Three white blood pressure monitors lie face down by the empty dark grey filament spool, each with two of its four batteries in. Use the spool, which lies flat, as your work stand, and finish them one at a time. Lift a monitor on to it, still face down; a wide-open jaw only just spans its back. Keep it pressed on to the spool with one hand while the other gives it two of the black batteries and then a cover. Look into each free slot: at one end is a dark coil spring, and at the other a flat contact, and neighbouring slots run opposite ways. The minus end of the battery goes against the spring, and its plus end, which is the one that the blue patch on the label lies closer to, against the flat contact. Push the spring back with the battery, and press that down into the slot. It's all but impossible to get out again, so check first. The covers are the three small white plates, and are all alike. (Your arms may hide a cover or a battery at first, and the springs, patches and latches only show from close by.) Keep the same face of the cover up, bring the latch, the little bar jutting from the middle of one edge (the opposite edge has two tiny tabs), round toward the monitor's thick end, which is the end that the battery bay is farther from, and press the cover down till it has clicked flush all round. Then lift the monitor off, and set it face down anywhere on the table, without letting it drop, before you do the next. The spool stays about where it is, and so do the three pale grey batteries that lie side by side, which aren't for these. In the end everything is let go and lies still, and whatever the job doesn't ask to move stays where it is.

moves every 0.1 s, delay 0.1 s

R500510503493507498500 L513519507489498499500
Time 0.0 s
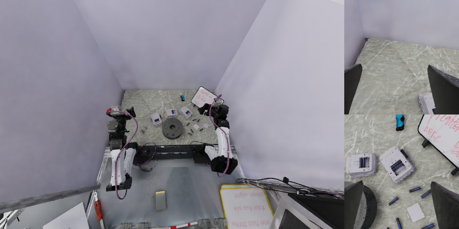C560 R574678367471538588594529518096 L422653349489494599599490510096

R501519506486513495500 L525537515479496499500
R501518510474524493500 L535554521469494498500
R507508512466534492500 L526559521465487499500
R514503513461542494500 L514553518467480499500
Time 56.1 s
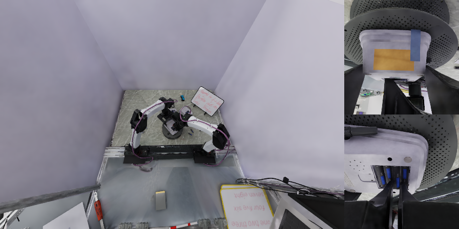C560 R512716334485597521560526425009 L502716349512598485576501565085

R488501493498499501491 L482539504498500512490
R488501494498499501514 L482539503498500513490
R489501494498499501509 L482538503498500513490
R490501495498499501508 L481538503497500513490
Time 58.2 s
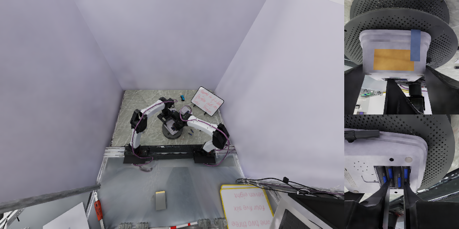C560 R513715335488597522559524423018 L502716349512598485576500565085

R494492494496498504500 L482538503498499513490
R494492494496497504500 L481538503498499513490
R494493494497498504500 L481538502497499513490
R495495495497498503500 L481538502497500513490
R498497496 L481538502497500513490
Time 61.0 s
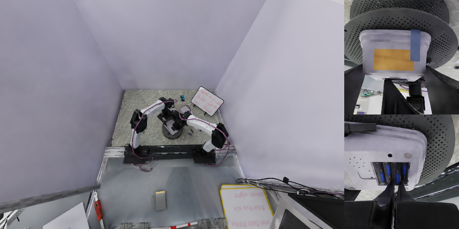C560 R512715333486598516562521424005 L502716349512598485576500565085

R501507501 L481538503498499513490
R501507501 L481539503497500513490
R501506501 L481538503497500513490
R501506500 L481538502497499513490
R502505500 L481538503498499513490
R502504500 L482539503498499513490
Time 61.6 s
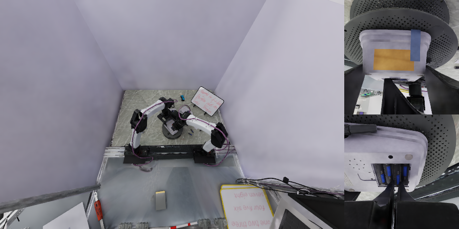C560 R512716333487598515562520424005 L502716349512598485576500565085

R502501500 L481539503498499513490
L481538502497499513490
L481538502497499513490
L481538502497499513490
L481538502497500513490
L481539502497499513490
L481538503497499513490
L481538503497499513490
L481538503497499513490
L482539503498499513490
L482539503498499513490
L482539503498499513490
L481538502497499513490
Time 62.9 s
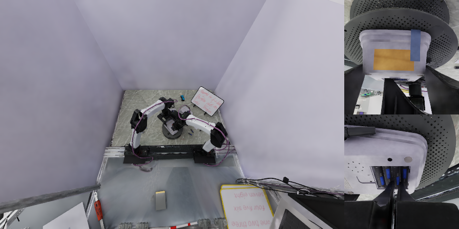C560 R512716333488598515562520424005 L502716349512598485576500565085

L481538502497499513490
L481538502497499513490
R510511501501501494500 L481538502497500513490
R519522502502502488500 L481538502497499513490
R518521502502502488500 L481538503497499513490
R517521503502502488500 L481538503498499513490
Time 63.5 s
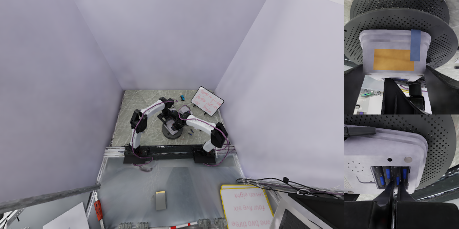C560 R512716333487598516562521425006 L502716349512598485576500565085

R509508502501501495500 L481538503498499513490
R501494502500500501500 L481538503498499513490
R502488501500500501508 L481538502497499513490
R503481499500500501508 L481538502497500513490
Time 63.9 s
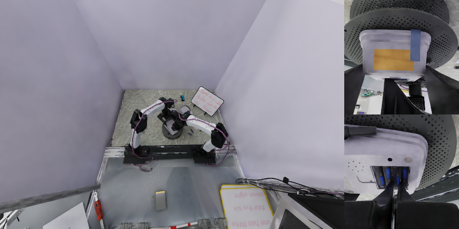C560 R512716333487598517562522425007 L502716349512598485576500565085

R516466502499499500506 L481538502497500513490
R528452503498496500500 L481538502497499513490
R546454510498493501500 L481539503497499513490
R561465511497490501500 L481539503498499513490
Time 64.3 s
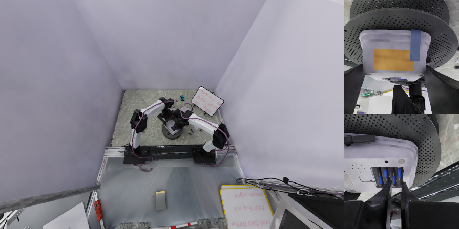C560 R519711336491598517562519424013 L502716349512598485576500565085

R571480508495486500500 L482538503498499513490
R572490504492483500500 L481538503497499513490
R570494502492480500500 L481538502497499513490
R567495502492478501500 L481538502497499513490
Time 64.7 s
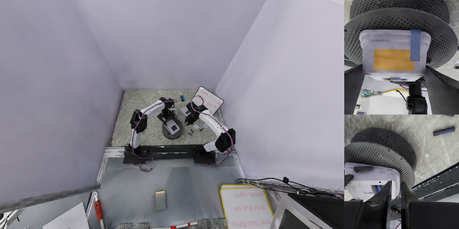C560 R544705344495599516564516425013 L502716349512598485576500565085

R565498503494477502500 L481538503498499513490
R564501507495477503500 L481538503498500513490
R559515510495475502516 L481538503497500513490
R555527514496474502516 L481538502497499513490
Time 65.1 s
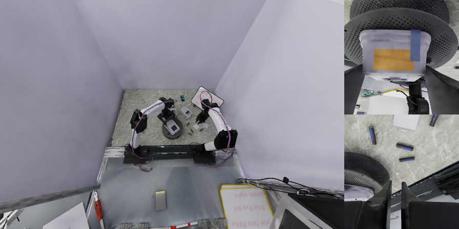C560 R569707346498600509573508432015 L502716349512598485576500565085

R548539517498473501527 L481538502497499513490
R546549520500473501516 L482538503498499513490
R546556522501474499527 L481538503498499513490
R548558525503475498516 L481538503498499513490
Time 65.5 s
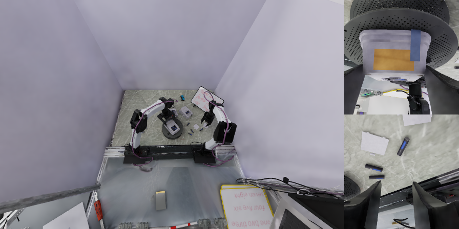C560 R586719347499600498584500446046 L502716349512598485576500565085

R533544525505481498512 L481539502497500513490
R518530522507487500500 L481538502497499513490
R505515520508492501500 L481538502497499513490
R499508517508495502500 L481538502497499513490
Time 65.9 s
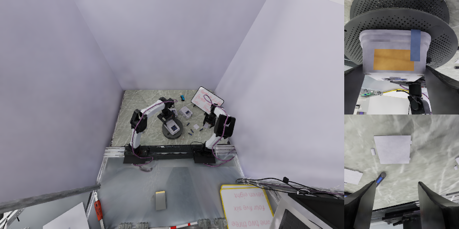C560 R597733349502600496592497460059 L502716349512598485576500565085

R497504514506497503500 L481538502497499513490
R496503512504498503500 L481538503497499513490
R496501511504499503500 L481538503498499513490
R495501511503499504500 L481538503498500513490
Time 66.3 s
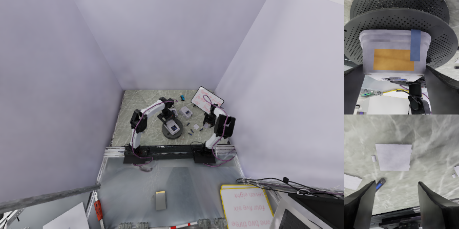C560 R598734350503600499593497463059 L502716349512598485576500565085

R495501510503499504500 L481539503498500513490
R495501510503499504500 L481539502497499513490
R495500510503499504500 L481538502497499513490
R495498510504500503500 L481538502497499513490
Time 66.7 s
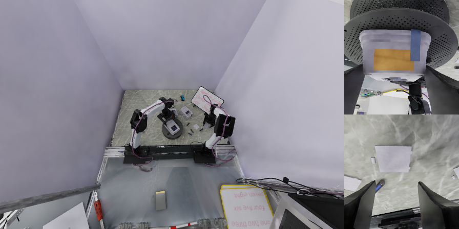C560 R598735350503600499593497463059 L502716349512598485576500565085

R496497509503500503500 L481538502497499513490
R497497507503500502500 L481538503497499513490
R499497506 L481538502497499513490
R499498502 L481538503497499513490
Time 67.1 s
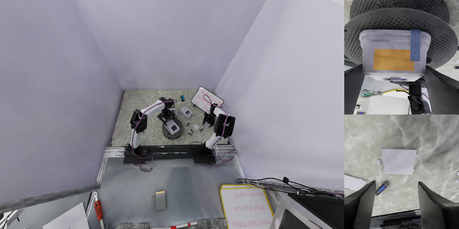C560 R597735352500600501593500463059 L502716349512598485576500565085

L481538503498499513490
L481539503498499513490
L482538503498499513490
R501505498500501499500 L481538502497500513490
R502510497500502499500 L481539502497499513490
R502514495500503499500 L481538502497499513490
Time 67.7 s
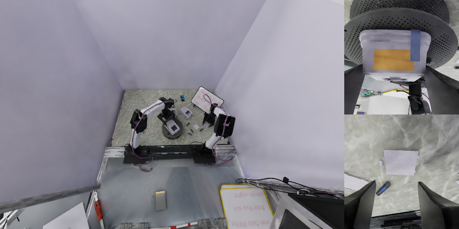C560 R596735353500600502593501463059 L502716349512598485576500565085

R502516493499503500500 L481538503497499513490
R501516490497503500500 L481538502497499513490
R501516491497503500500 L481538503497500513490
R501516491497503500500 L481538503498499513490
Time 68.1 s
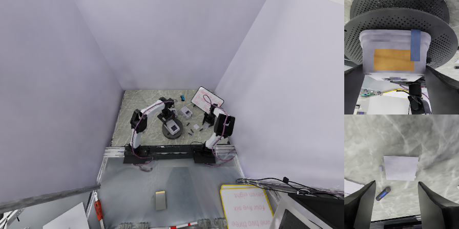C560 R597737354500600504593501463059 L502716349512598485576500565085

R500517490497503500500 L481538503498499513490
R500515490497503500500 L482538503498499513490
R500514490498503500500 L481539503497499513490
R500511491498503500500 L481539502497500513490
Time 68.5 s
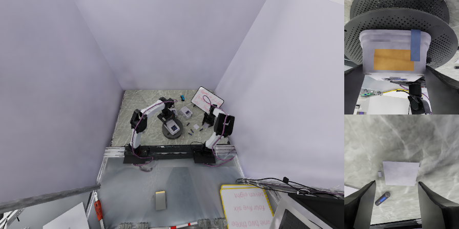C560 R597740354500600504593501463059 L502716349512598485576500565085

R500510491497503500500 L481538502497500513490
R500508491497503500500 L481538502497499513490
R500508491497503500500 L481538503497499513490
R500507491497503500500 L481538503498499513490
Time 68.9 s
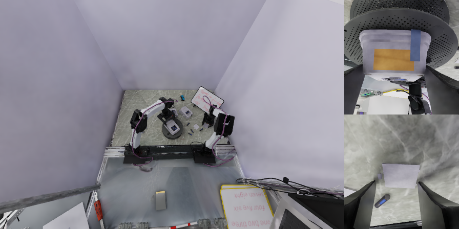C560 R597740354500600504593501463059 L502716349512598485576500565085

R500507491497503500500 L481538503498499513490
R500506491497503500500 L482538503498499513490
R501505492498502500500 L481538502497499513490
R502502495 L481538502497499513490
